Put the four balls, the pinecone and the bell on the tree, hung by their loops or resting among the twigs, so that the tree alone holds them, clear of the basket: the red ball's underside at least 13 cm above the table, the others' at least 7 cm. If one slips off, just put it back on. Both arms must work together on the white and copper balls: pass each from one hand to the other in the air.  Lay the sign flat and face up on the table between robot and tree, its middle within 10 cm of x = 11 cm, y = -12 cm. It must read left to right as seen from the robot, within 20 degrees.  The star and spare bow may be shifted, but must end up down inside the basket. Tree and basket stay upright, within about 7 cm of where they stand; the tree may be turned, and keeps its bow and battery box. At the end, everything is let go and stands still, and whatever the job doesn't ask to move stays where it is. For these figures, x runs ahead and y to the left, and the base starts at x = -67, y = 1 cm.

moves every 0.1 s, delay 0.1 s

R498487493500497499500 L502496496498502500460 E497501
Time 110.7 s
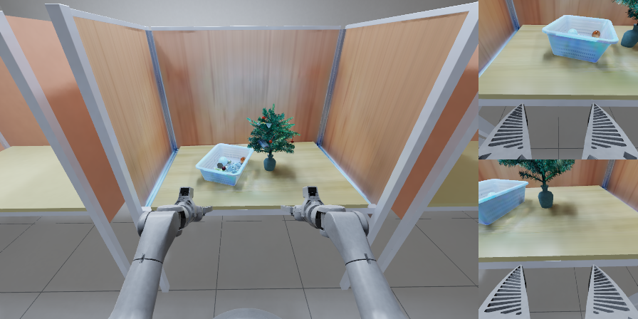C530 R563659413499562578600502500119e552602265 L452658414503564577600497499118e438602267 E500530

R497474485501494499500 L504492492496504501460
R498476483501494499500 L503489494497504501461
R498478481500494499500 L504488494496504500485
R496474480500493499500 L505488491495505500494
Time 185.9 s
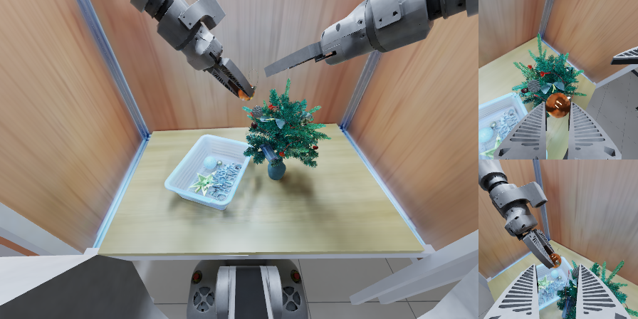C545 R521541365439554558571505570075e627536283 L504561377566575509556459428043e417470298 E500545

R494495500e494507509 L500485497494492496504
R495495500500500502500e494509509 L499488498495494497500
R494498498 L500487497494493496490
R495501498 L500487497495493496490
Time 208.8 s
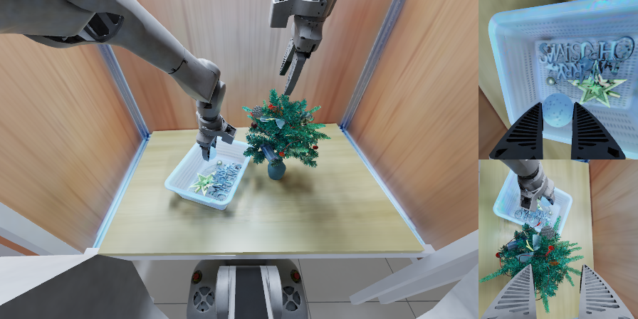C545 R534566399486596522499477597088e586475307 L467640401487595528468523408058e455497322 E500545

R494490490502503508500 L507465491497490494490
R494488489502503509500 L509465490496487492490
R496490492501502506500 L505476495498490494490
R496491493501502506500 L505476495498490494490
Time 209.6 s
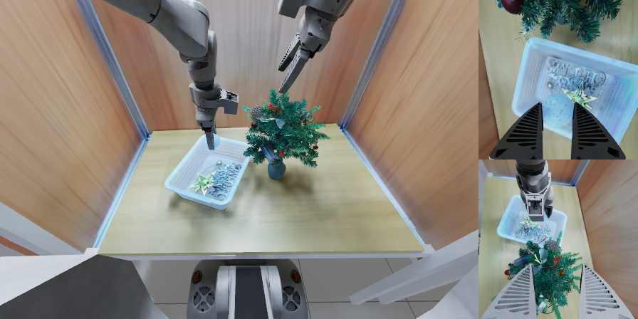C545 R529560391470591528509474596088e599473297 L474618392498599516499516401058e447483316 E500545

R496491492501502507500 L507476496498490494490
R497491492501503506500 L507476496498490494490
R496490490502503508500 L511470491496487492490
R498492492501502506500 L507476496498490494490
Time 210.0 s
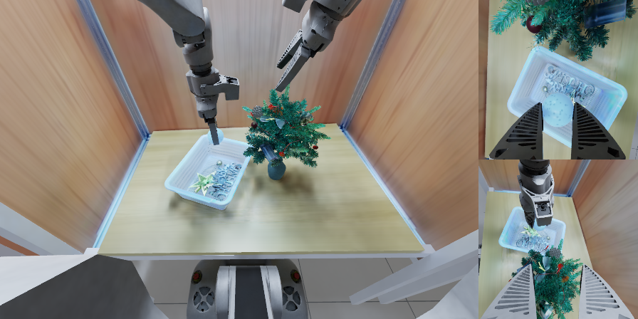C545 R526556388461587531515473595088e605474292 L478608388505599511516510402058e444478314 E500545

R498491492501502506500 L507476497498490495490
R496490490502503508500 L512471492496488493490
R498492492502502506500 L509476496498491494490
R498492491501502506500 L508477496498490494490
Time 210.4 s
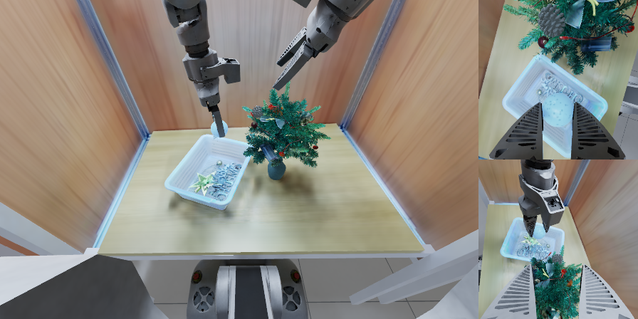C545 R525553384454582534520472594088e612476287 L482598385513599508531503405058e442474311 E500545

R496491489502503508500 L512471494496487492490
R498492492501503506500 L508477498497490494490
R498491491501502507500 L509477497498490494490
R497490490502503508500e518519486 L514472493496488492490
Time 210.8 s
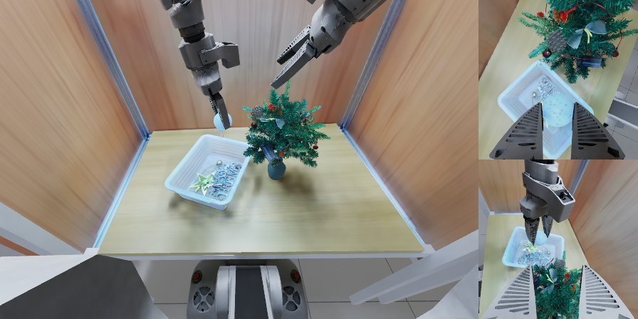C545 R523550380448577537525473593088e617480282 L487589382521598505545495411058e440472309 E500545

R496492492502502506500 L508477498498491495490e500492493
R497492491501502507500 L509477499498490495490e501491493
R496490489502503508500 L513471496497487493490
R497492491501502506500 L509477498498490494490
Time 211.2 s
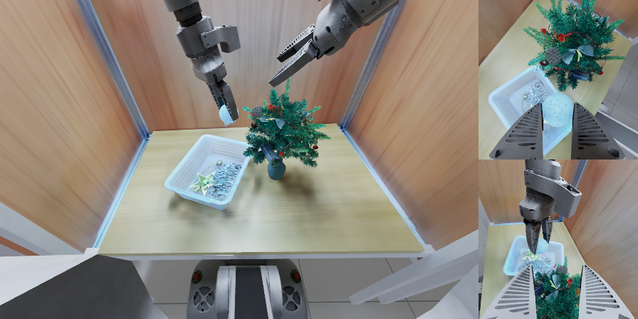C545 R522547376442571540531473591088e623486277 L492579379529596504557486419058e439469306 E500545

R497491491501502506500 L508477499497490494490
R497491489502503508500 L513471497496487492490e504490491
R498493491501502506500 L509477499498491495490e506489491
R498492492501501506500 L509475501499491496490
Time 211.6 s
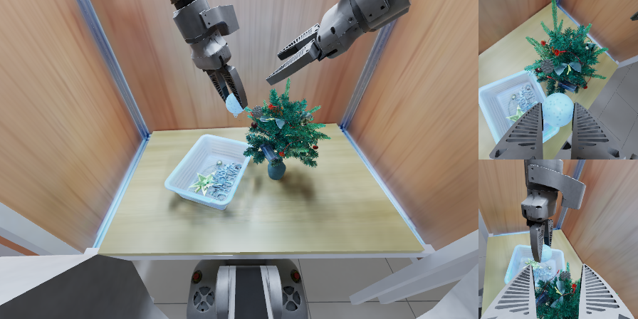C545 R520544372437565544536474590088e627492272 L497570377538592503567475430058e439466303 E500545

R498492492502502506500 L514471497497488493490
R498493493501502505500 L508478500498491495490
R499494495501501504500 L505481501498492496490e508490491
R499496495501501504500 L507481500498491495490e510489490
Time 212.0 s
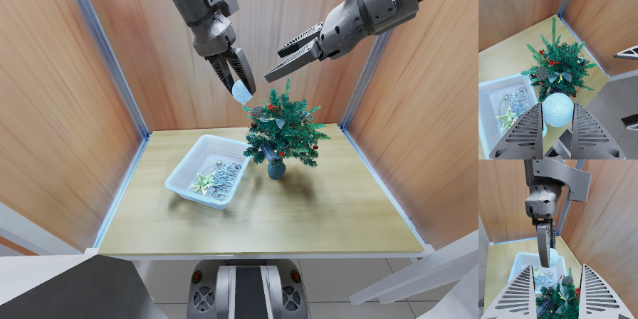C545 R519542369433559546539476589088e630498268 L502561375545589505573467441058e439462300 E500545

R500496496501502503500e503503489 L510479502500493496490
R501496497501502502500e502498490 L507484501500494497490
R498490498503500502500 L504488500499495497490
R498493498 L503490501499496498490
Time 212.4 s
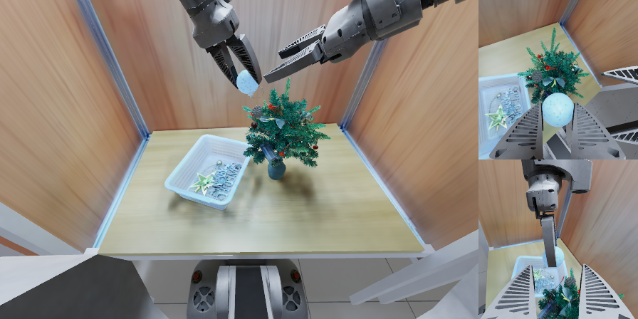C545 R518541367432556547542478588088e631501265 L505554374550587507577460449058e442459297 E500545

R500496499501501501500 L502492501499497499490e509495495
R501498499 L501494501500497499490e510495495
R500499499500500501500 L504493501500498498490
R500499499 L504493501500498499490
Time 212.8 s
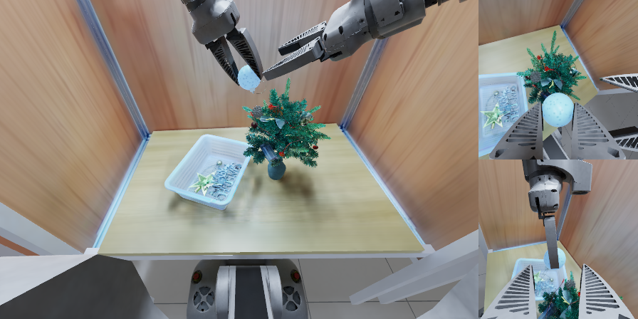C545 R518539367431555548543477587088e632502264 L506551374551586508578458453058e444457295 E500545

R500499499500500502500 L503494501500498499490
R500499499 L501495501500498499490
Re500498496 L500497502
Re500496496 L499499502e506498498
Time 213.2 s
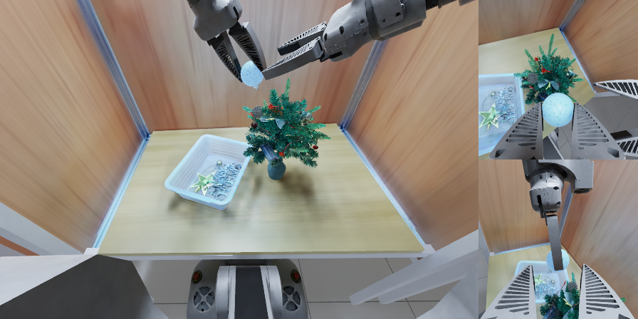C545 R517539366430553548543479588088e632504263 L508549374553585509578456455058e445457294 E500545

R501497501 Le506498498
R501498501 L501499502
hold
hold
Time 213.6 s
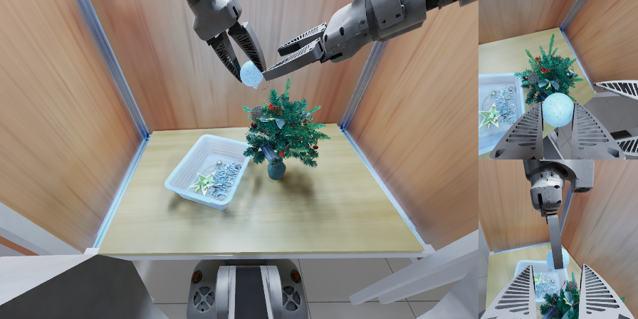C545 R518539366430553548543478587088e632503263 L507549374552585509578456456058e446456294 E500545

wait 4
R491506507
R484512513500501500500
R486516510
R488516507
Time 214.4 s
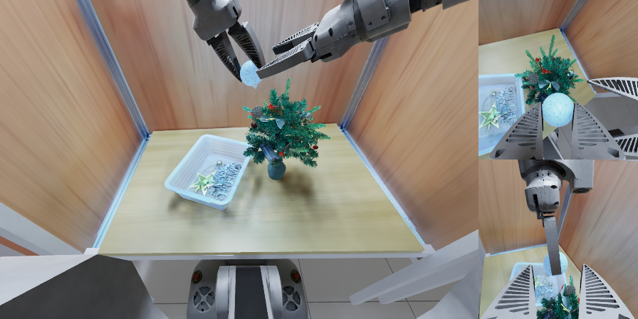C545 R514540369431552549544477587088e631499266 L507549374552585509578456456058e446456294 E500545

R488512507
R489513506
R491511505
R494508502
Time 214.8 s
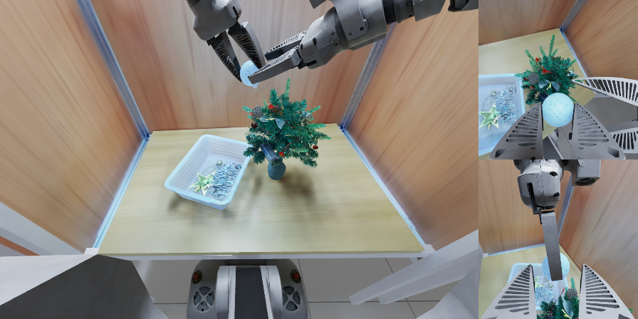C545 R510544372431553549544477587088e629495270 L507549374552585509578456456058e446456294 E500545

R494506502
R494504502
R495505502
R495505503
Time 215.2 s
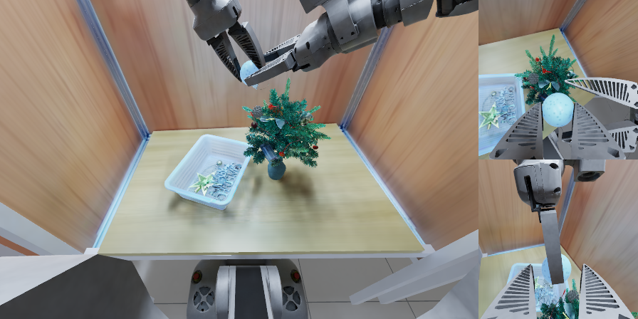C545 R508546373431553549544477587088e628494273 L507549374552585509578456456058e446456294 E500545

R495505503
R495505502
R496504501
R498503500
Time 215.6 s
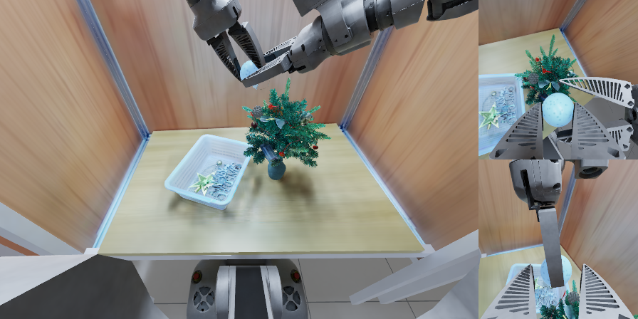C545 R507547375431553549544477587088e627493274 L507549374552585509578456456058e446456294 E500545

R499502500
hold
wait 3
R499500500500500500462
R499500500500500500462
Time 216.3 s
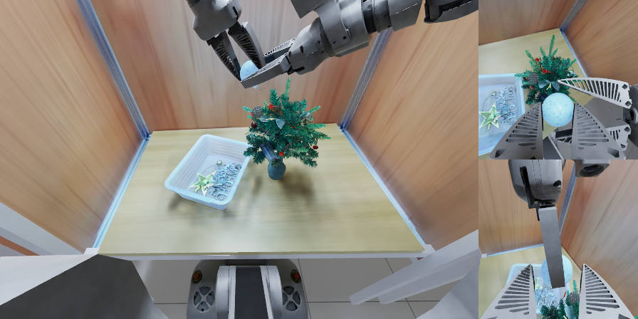C545 R506548375431553549544478587079e627493275 L507549374552585509578456456058e446456294 E500545

R500500500500500500481
R500500500500500500494
R500500500500500500494
R500500500500500500494
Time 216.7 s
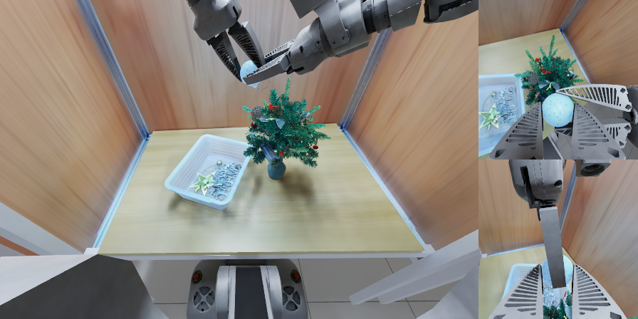C545 R506548375431553549544478587056e627492275 L507549375553585509578456456058e446456294 E500545

R500500500500500500504
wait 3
L500500499500500500518
L500500499500500500518
L500500500500500500513
hold
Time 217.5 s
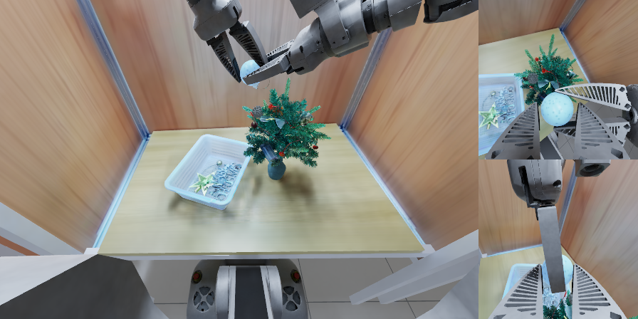C545 R506548375431553549544478587056e627492275 L508549374553585509578456456072e446456294 E500545

hold
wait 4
L493489499
L486478498
L483470497
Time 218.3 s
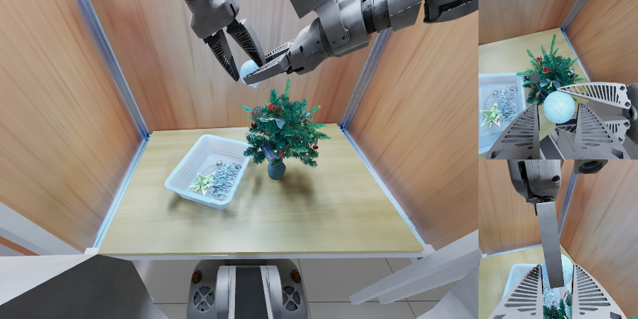C545 R506548375431553549544478587056e627492275 L505547374552585509579457456073e446456293 E500545

L481468497
L480468498500499500500e501495493
R505501506500499497500 L480492504501498501500e501496494
R509502513500497493500 L480515509502498502500
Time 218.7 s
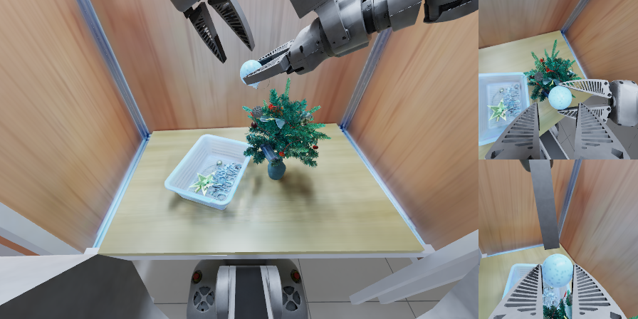C545 R506547375431553548544478587056e626492275 L497536374552585509579457457073e444455292 E500545

R511503515500497490500 L482525510503499502500
R512505516500496489500 L485528511503499501500
R513506517500496488500 L489530511502499501500
R515507519499496488500 L491532511502499501500e496504505
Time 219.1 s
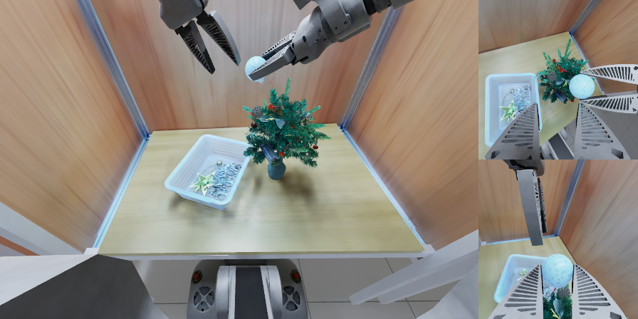C545 R510547381435561545536473589056e622485280 L489546378549586514581461457073e440455291 E500545

R510505511499497492500 L495521506e498503503
R510505512500498492500 L496521505501500501500
R512505514500496489500 L495529508502499502500
R514505518499495488500 L493536509502498502500
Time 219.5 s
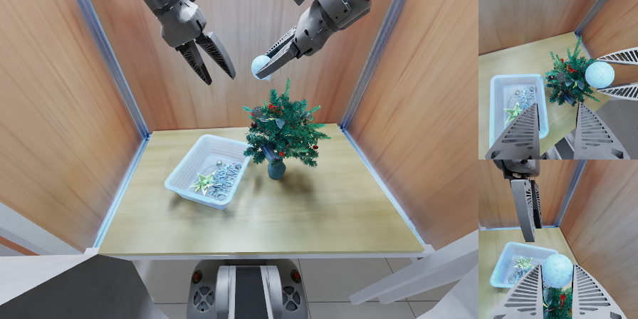C545 R514549387442569542529469591056e616480284 L486556382547587517583464457073e439456293 E500545

R509505511499498492500e489497513 L496522505e487507506
R509506511500498492500e490499512 L496523505501500500500e484509507
R514509514499496490500 L494531506501499501500
R515507518499496489500 L493537507501499502500
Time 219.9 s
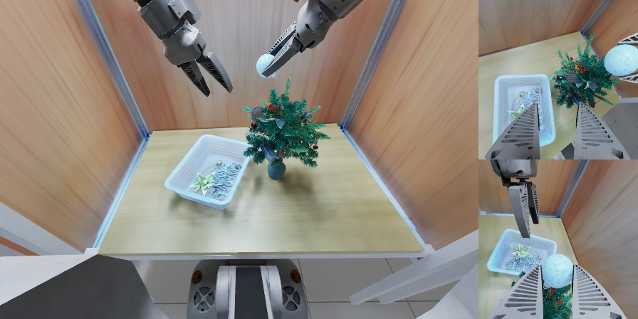C545 R519550392449577539520467592056e610477290 L484567385545587520584467457073e434459295 E500545

R508505511500497493500 L497523504
R508506509500497492500 L496524505501499501500e487510507
R512508512499496490500 L493531508502498502500e485513509
R514509515500496488500 L493538507502498501500
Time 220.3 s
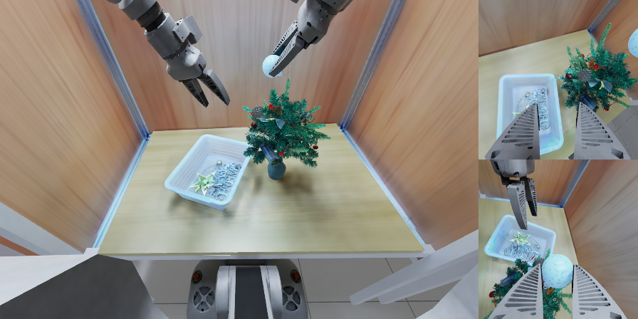C545 R523552398457583536512465593056e605475295 L481578388542588522586470458073e432463298 E500545

R508507509500497493500 L497524503
R508509507499497493500 L497524503501500501500
R513512510499496490500 L495531507502499502500
R515514512500495488500 L493538507502499502500
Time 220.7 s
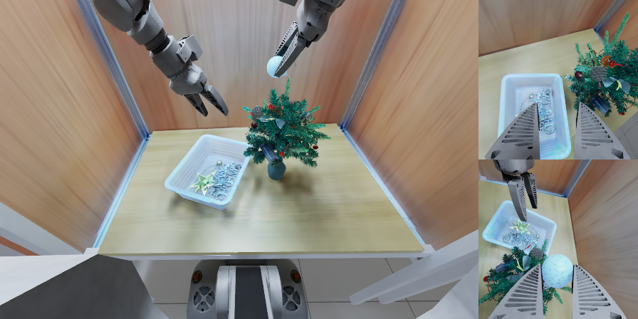C545 R527554402465587534503465593056e599475299 L479588391540588526587472459073e429467302 E500545

R510510507500497492500 L496525503e491514508
R509510505499498493500 L496525503501499501500e490515508
R512512507499497491500 L496531505501498501500
R513514508499496490500 L495538505501499502500
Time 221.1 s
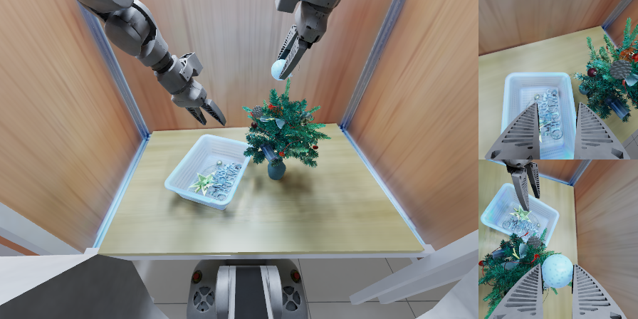C545 R531558406474591533495465593056e594475303 L477599394538588529588476459073e426472305 E500545

R509510504500498494500e495506507 L497525503
R507508503500498495500e497505505 L496526502501499501500
R509509504499498495500 L495531506502499502500
R509510505499498493500 L494538505502499502500
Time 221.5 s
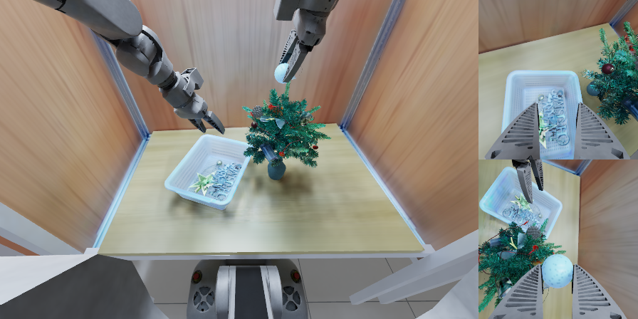C545 R534561408481593532489466593056e590477306 L475610396535588531589478460073e426478309 E500545

R507508503500499495500 L497525502e494517508
R504504500 L497525502501499501500e494518508
R504502500 L496532505501499501500
R504501500 L494539505502499502500
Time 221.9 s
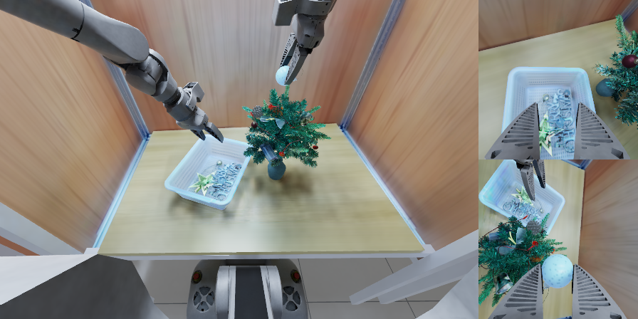C545 R535564409485594531486467593056e588477307 L473622398533588534590481461073e425485313 E500545

R504500500 L497525503
R504500500 L497525502501499501500
R502499501 L496528505502499502500
R501499501 L496529503
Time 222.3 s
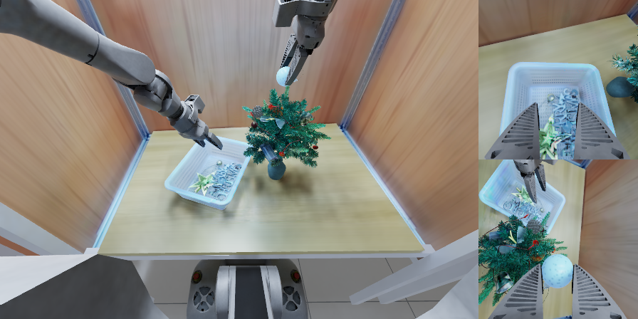C545 R536564409485594531486467593056e588477307 L471632400531588537591484462073e426492316 E500545

L497524502501499501500
L497519502
L498516502
L499513502501500501500
